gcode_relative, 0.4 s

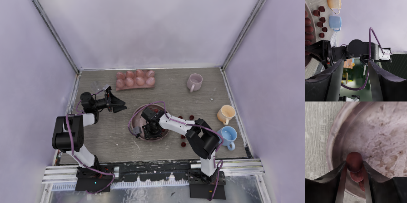R 228 -13 28, -7 26 -96, 95 31 1, 29. L 328 166 211, 29 -96 -1, 4 0 100, 46. Camera -105 -13 1002, 50 2 -86, 5 -100 0

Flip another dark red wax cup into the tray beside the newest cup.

T1 G91 G1 X0.7 Y-0.6 Z0.0 A0.0 B0.0 C-0.1 S44.1
T2 G91 G1 X0.0 Y0.0 Z0.0 A0.0 B0.0 C0.0 S45.3
